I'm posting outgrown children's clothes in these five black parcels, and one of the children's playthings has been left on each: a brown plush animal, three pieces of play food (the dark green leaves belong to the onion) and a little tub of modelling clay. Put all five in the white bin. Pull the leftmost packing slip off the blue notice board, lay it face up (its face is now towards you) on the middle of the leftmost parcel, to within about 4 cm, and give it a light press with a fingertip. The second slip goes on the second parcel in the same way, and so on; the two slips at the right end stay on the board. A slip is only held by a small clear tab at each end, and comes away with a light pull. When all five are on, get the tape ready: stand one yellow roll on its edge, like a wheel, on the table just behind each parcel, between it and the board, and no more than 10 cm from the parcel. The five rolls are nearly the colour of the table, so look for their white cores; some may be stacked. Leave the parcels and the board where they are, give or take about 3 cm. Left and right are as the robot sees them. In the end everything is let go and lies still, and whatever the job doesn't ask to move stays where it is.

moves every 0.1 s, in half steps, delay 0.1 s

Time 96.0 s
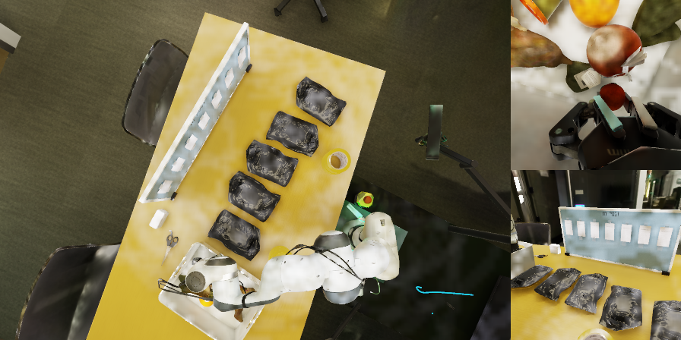C586 R448850170500600497405501531043e561745190

R496524505506506500490
R497520503506506500490
R497518503507506498490
R499518504507506498490
R499518504507506498490
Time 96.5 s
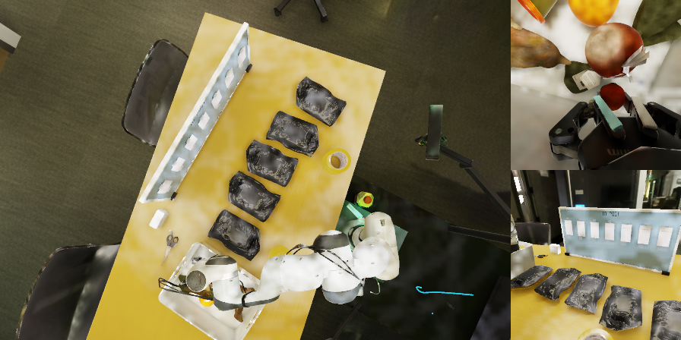C586 R448851170500600497405501531043e560746190

R497516503507504498490
R498512501504502499490
R496506501
R494500500
R493496502
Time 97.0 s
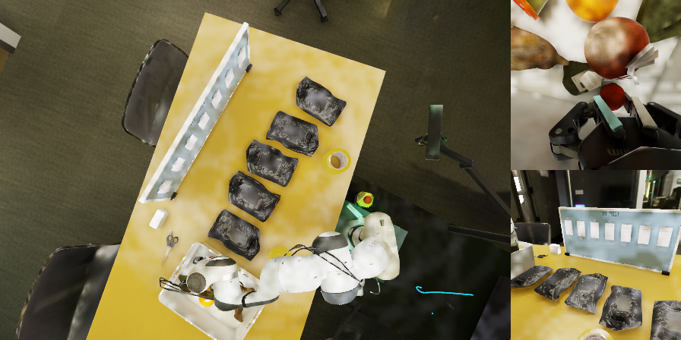C586 R449854170501600500406501533043e560746189

R494496500
R496498499
hold
hold
hold
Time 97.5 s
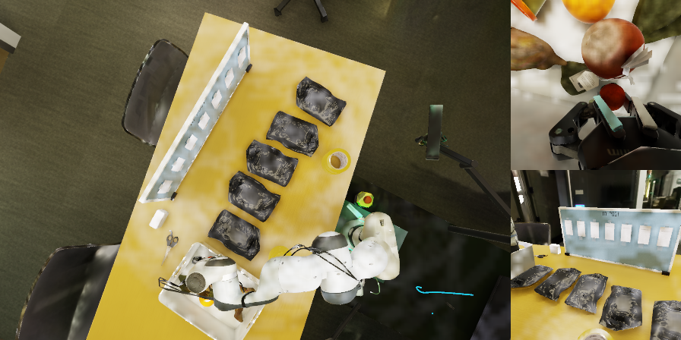C586 R448853171500600500406500533043e560747189

R502500499501500498518
R502500499501500498518
R502498499500500500518
R502498501501500498511
hold
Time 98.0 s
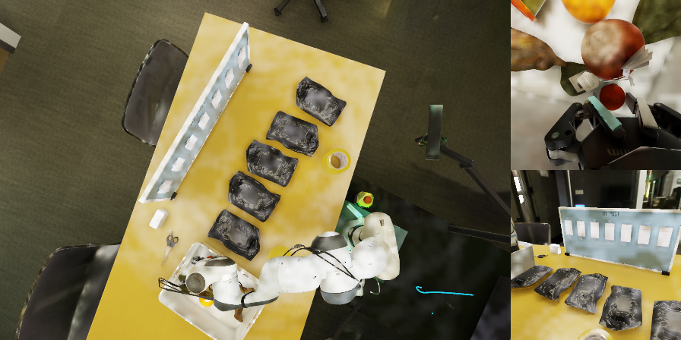C586 R448853170500600500406500533061e559747189

hold
R504500501
R504500501
R504500501
hold
hold
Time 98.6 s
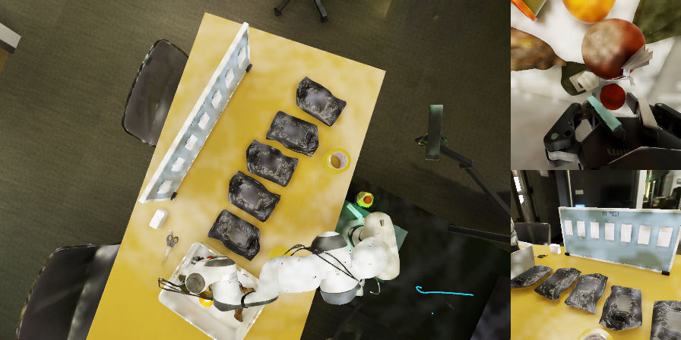C586 R448853171501600500406500533060e559747189

hold
R500470500
R500442500
R500396500
R504360499
